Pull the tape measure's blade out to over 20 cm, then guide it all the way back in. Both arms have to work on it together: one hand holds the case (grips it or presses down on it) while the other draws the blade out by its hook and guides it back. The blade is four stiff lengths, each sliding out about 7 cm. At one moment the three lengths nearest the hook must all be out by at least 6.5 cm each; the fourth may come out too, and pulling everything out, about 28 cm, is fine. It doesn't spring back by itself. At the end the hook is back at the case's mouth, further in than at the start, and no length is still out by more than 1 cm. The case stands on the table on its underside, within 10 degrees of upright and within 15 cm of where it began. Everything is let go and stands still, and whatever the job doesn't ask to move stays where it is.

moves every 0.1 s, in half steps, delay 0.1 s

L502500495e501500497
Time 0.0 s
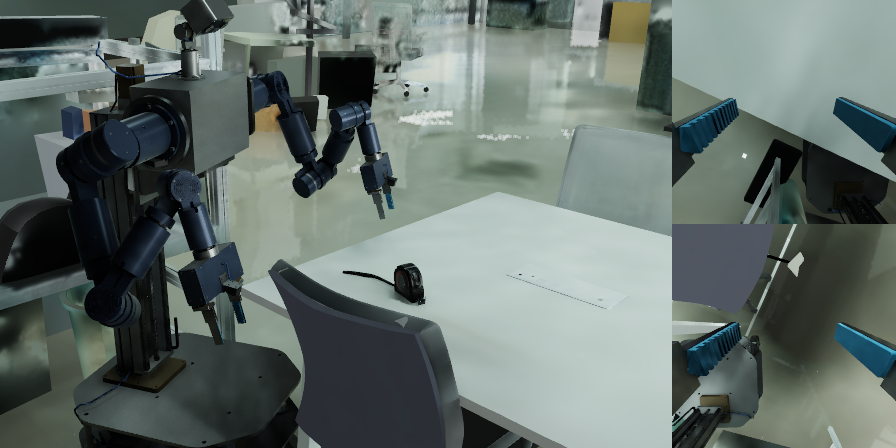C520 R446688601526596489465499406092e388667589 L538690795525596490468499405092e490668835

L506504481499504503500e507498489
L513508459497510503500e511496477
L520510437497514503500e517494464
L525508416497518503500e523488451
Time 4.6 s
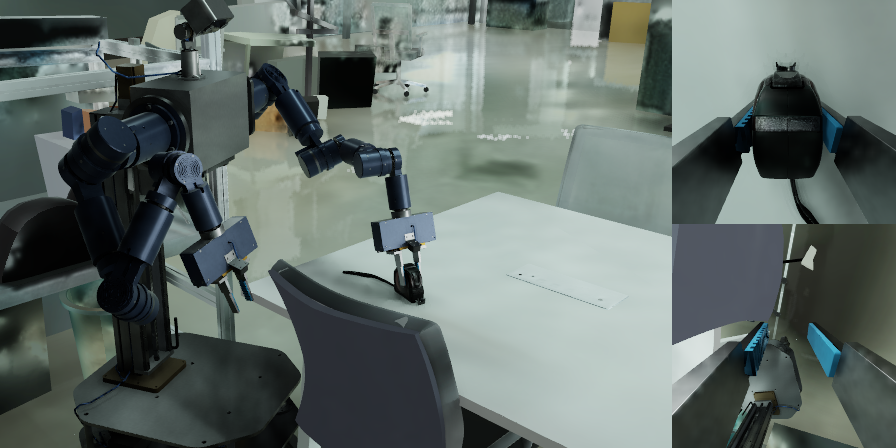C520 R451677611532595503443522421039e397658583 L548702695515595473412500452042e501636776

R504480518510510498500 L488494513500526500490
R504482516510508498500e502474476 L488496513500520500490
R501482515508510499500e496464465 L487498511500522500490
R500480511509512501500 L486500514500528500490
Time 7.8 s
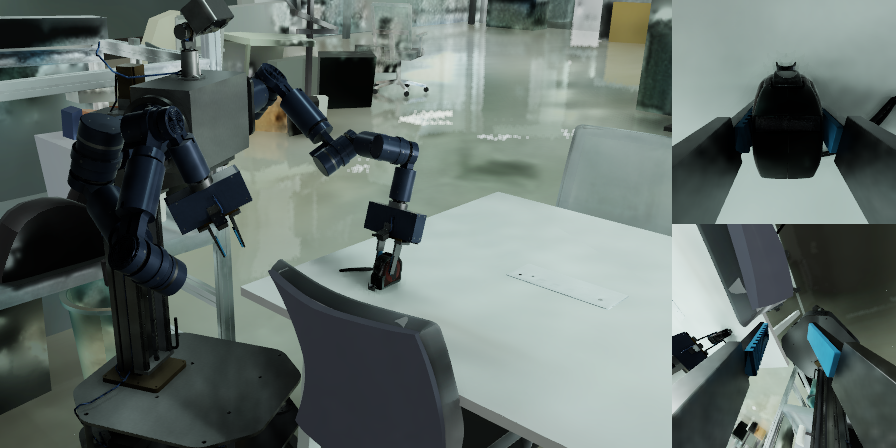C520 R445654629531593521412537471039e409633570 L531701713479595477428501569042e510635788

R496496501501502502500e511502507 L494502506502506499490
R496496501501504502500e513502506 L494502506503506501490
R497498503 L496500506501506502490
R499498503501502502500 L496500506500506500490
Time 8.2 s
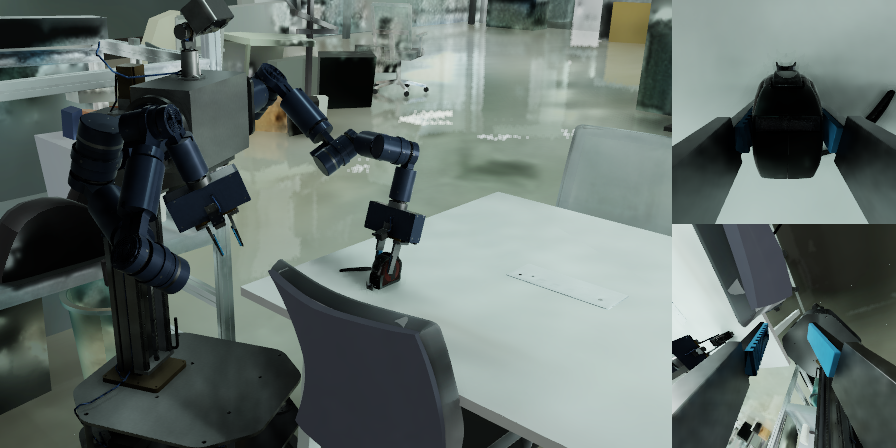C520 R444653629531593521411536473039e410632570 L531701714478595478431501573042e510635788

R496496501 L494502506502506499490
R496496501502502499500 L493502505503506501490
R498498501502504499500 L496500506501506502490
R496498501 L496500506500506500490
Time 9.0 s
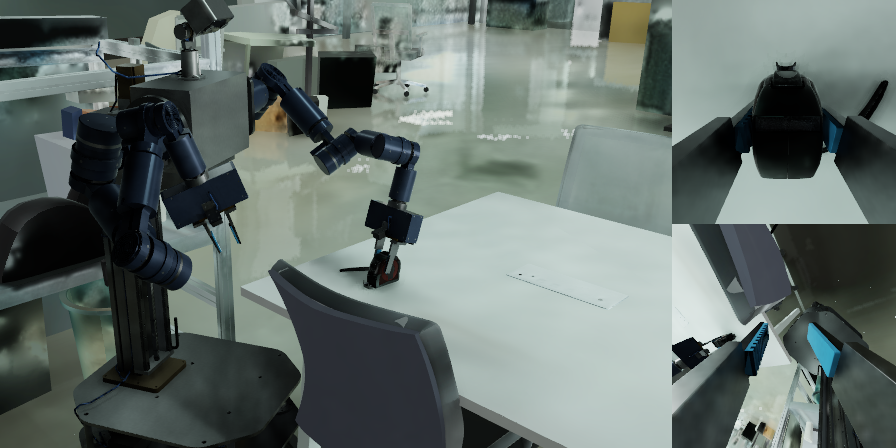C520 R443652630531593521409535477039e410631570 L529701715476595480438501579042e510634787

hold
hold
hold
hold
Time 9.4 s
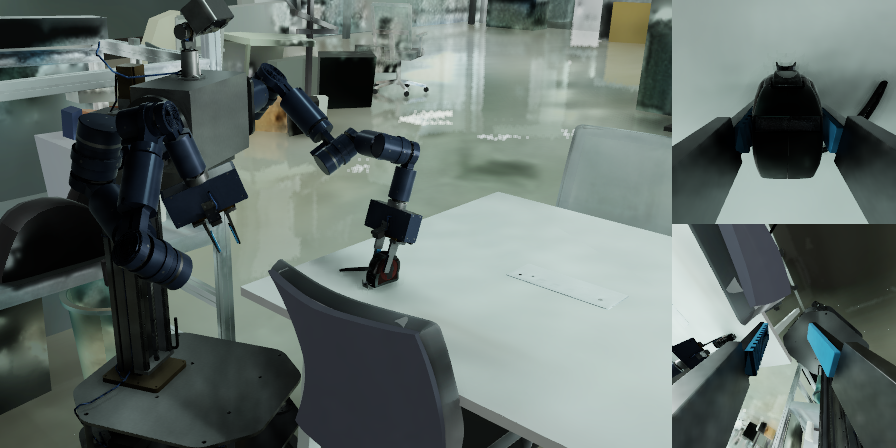C520 R443652630530593521409535477039e410630570 L529701715475595481439501579042e510634787

hold
hold
hold
hold
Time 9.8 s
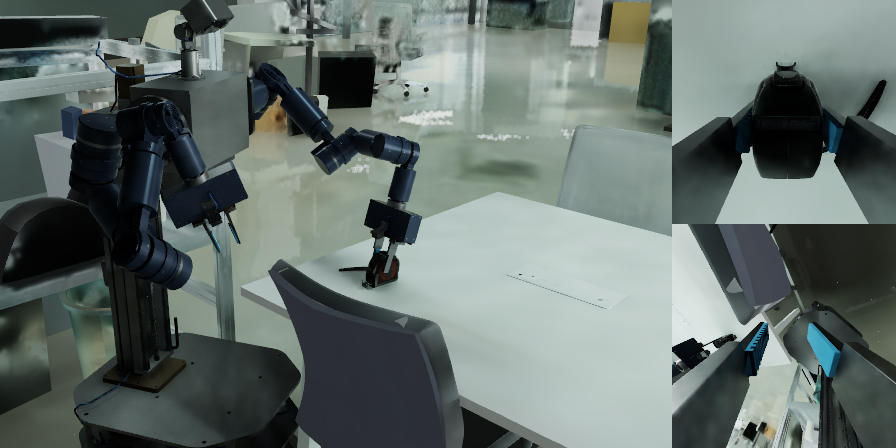C520 R443652630530593521409535477039e411630570 L528701715475595481439500579042e510634788

R505500509503502501500e503500503
R521500529511510507500e514502510
R541502555522518513500e526506518
R561508580530526519500e536510529
R580518598534534524500e547514541
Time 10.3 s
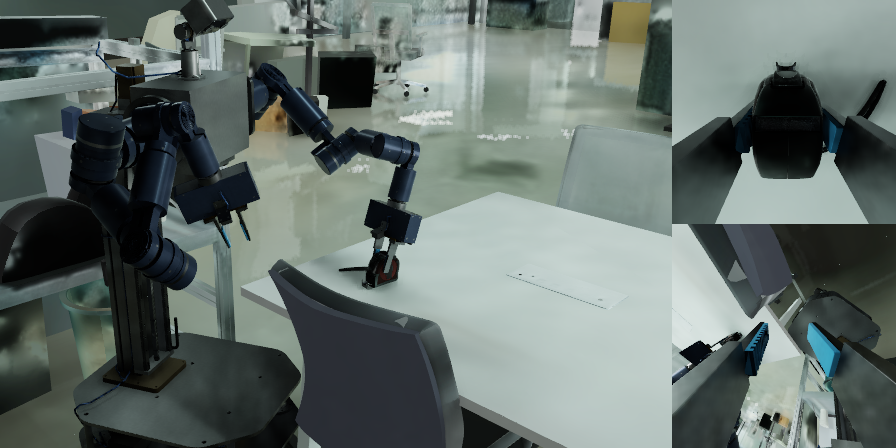C520 R451652641525591532404528496039e416631574 L528701715475595481439500579042e510634788

R598532611532542529500e554514550
R613552619528548530500e560514561
R621572622525550527500e557518569
R621594622517552524500e556520578
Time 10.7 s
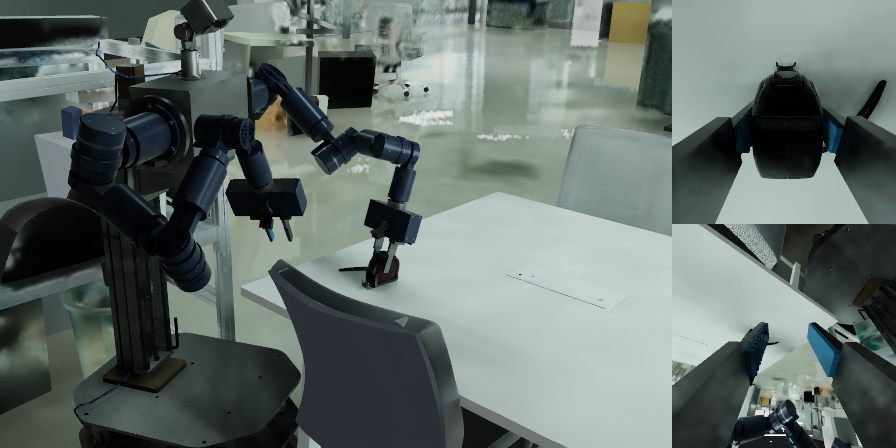C520 R475663667520587545406503535038e428634587 L528701715475595481439500579042e510634788

R620610614511552517500e554518585
R610618605504548511500e547518587
R597618592499540504500e539516590
R583612583499532496500e531514585
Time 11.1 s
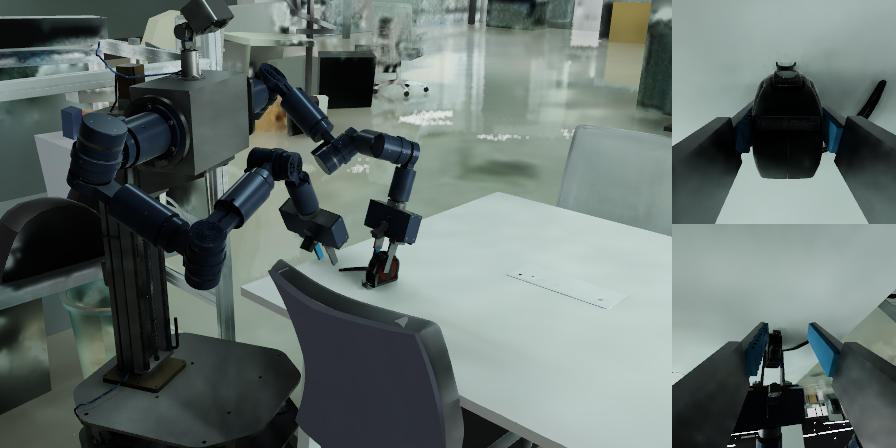C520 R500689689527588540427492568038e438638604 L528701715475595481439500579042e510634788

R571594572497526491500e522512579
R559576562496520489500e518510572
R544556552498512488500e511506560
R529538538498506490500e506504540
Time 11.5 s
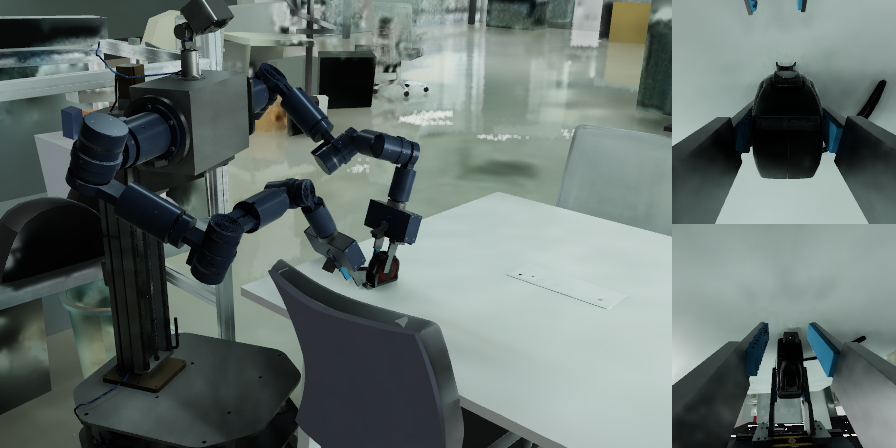C520 R514706702540586533439499579038e442640619 L528701715475595481439500579042e510634788

R516520522500502494500e503502525
R505506507e501502508
R501500502
hold
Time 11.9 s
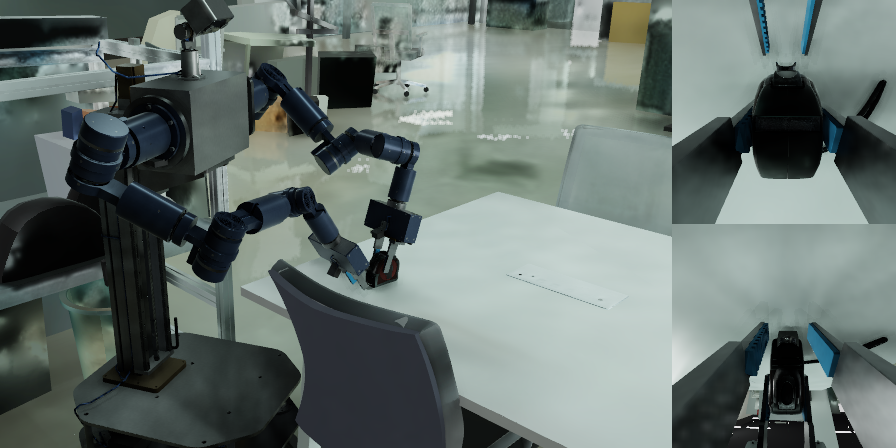C520 R516709705543585532439500579038e443641624 L528701715475595481439500579042e510634788

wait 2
R506502504e503498509
R516504514e506494523
R517502517e508494527
R508500510e504496516
hold
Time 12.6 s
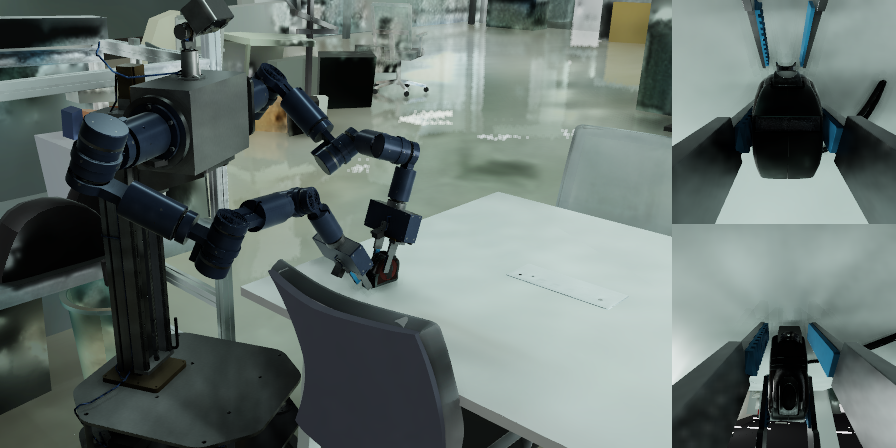C520 R518709707543585532439500580038e444640626 L528701715475595481439500579042e510634788

hold
hold
hold
R500500500500500500463
R500500500500500500463
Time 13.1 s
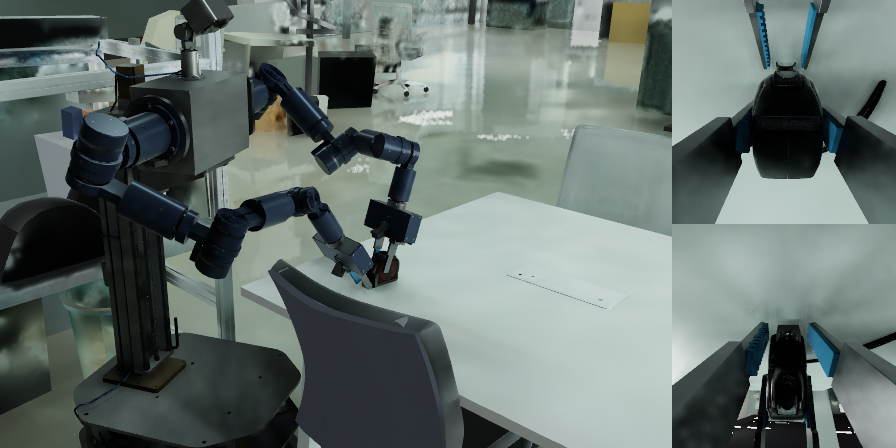C520 R518709708543585532439500580023e444640627 L528701715475595481439500579042e511634788

R500500500500500500479
R500500500500500500479
R500500500500500500479
R489500493 L509500507
R479500489 L517500517
R476500487 L520500520
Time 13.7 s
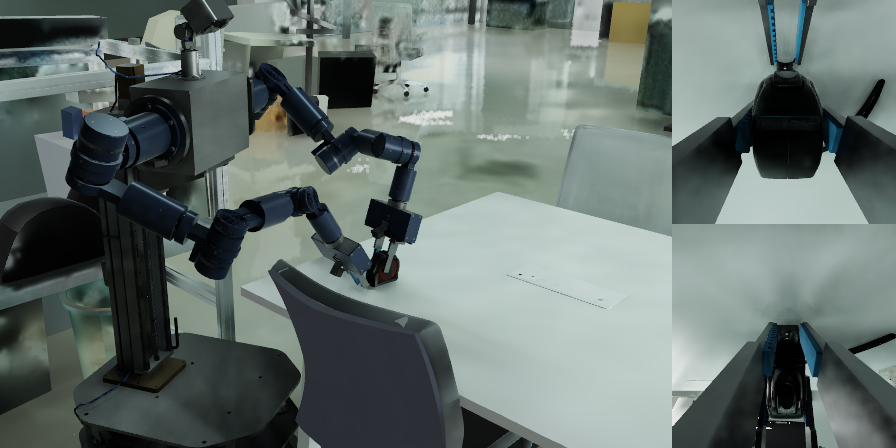C520 R516709706543584532439500580022e443642625 L530701717475595481439500579042e511633789

R476500487e477536489 L518500521
R476502487e474540492 L518500521
R474504488 L520500520
R484500491 L513500512
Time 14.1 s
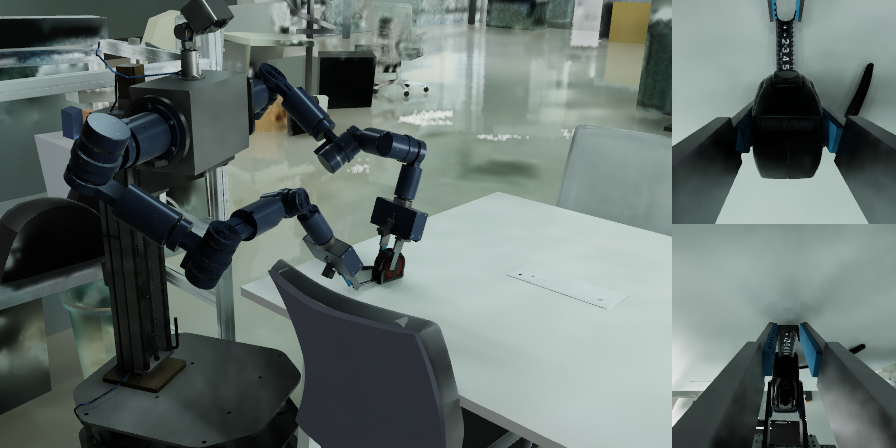C520 R511709704543584532440500580022e439647622 L534701721475595481440500580042e513633791

R484500491 L513500512
R477500489e480524492 L517500517
R476502485e478526491 L520500520
R474502488 L518500521
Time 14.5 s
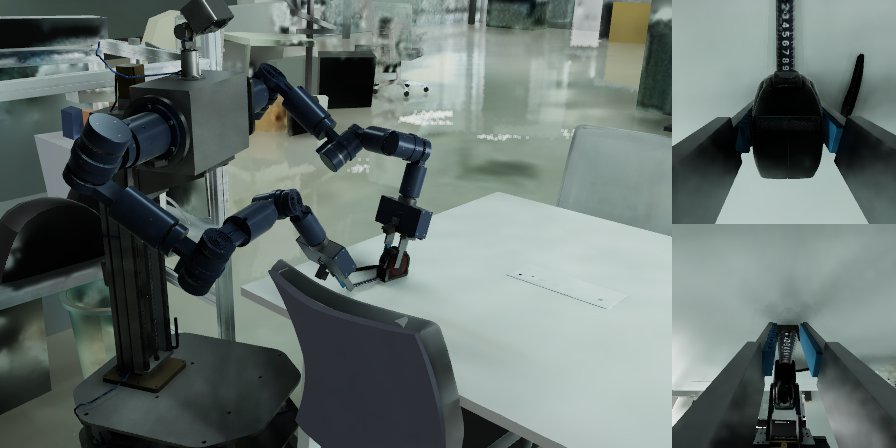C520 R507709702543584532439500580022e436650619 L537701725475595481440500580042e514632793

R477500489 L518500519
R481500488 L517500517
R483502489 L514500514
R484502491 L513500512
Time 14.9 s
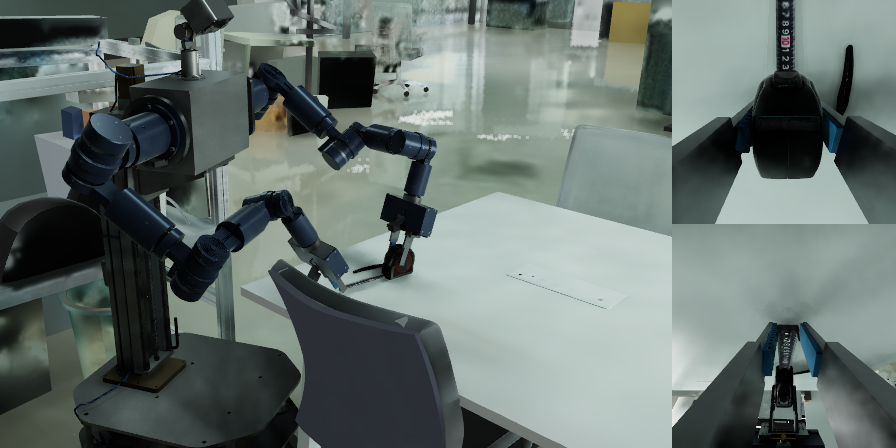C520 R503709700543584532439500579022e433652616 L540701728475595481440500580042e515631795

R485500493 L513500512
R487500492 L510500511
R489500493 L510500509
R489500493 L510500509
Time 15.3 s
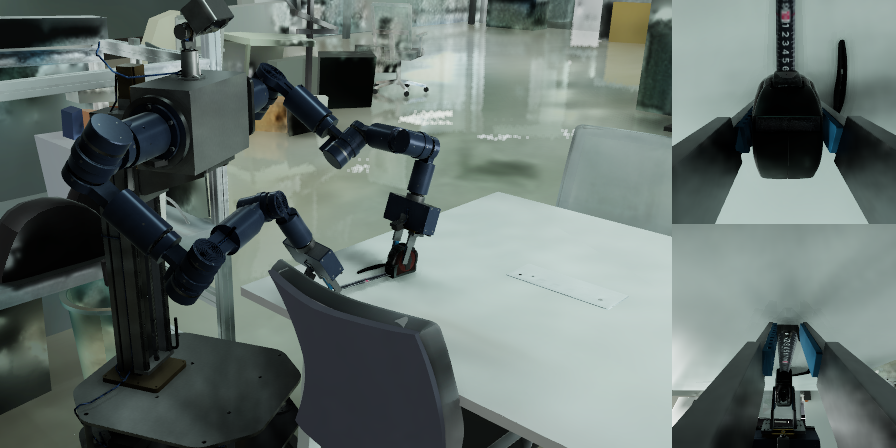C520 R500709699543584532439500579022e432653614 L542701731475595481440500580042e515631796

R489502493 L508500510
R492502495 L507500508
R492500496 L506500506
R492500496 L506500504
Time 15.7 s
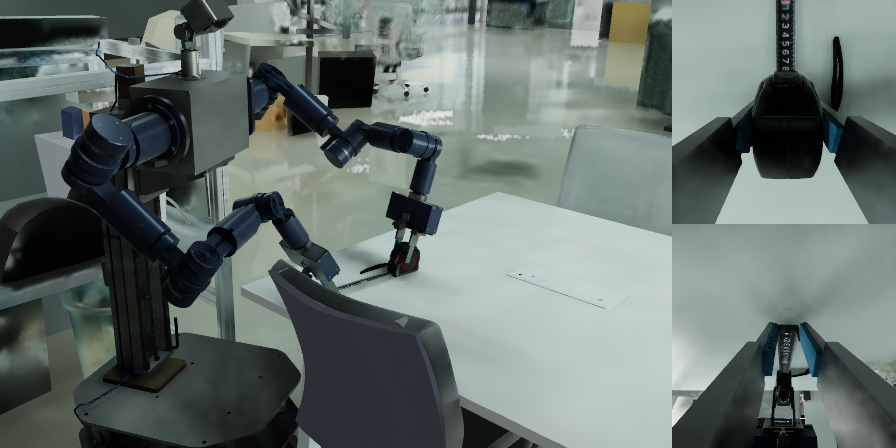C520 R497709697543584532439500579022e430654613 L544701733475595481440500580042e516630797

R494500496 L506500504
R494500496 L506500504
R495500498 L504500505
R497500497 L504500505
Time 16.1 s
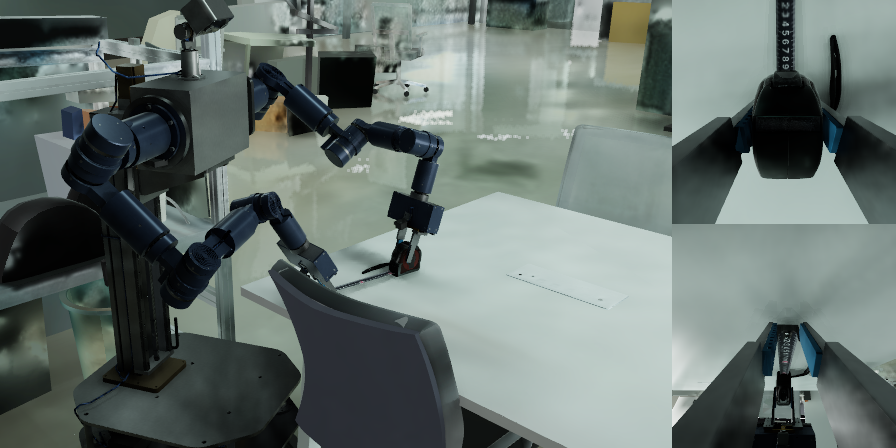C520 R496709697543584532439500579022e430654612 L545701733475595481440500580042e516629797

R497500497 L504500505
R495500498 L503500503
R495500498 L503500503
R497500497 L504500505
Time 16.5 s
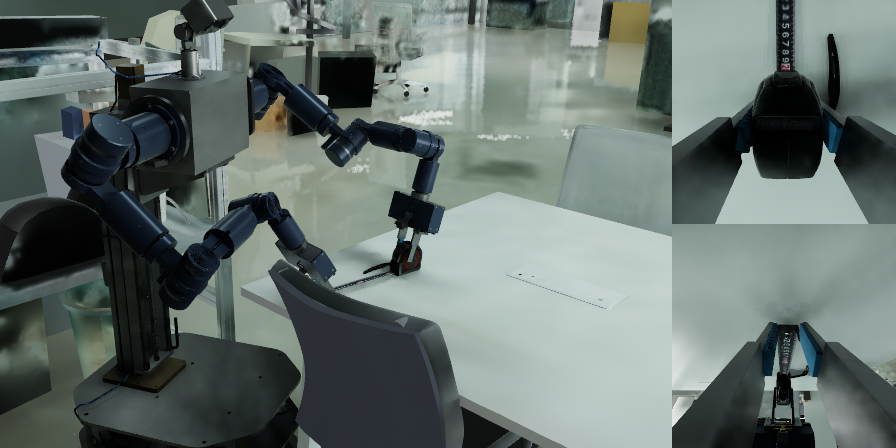C520 R495709696543584532439500579022e429655611 L546701734475595481440500580042e516629797

R497500497 L504500505
R495500498 L503500503
R495500498 L503500503
R497500497 L505500502
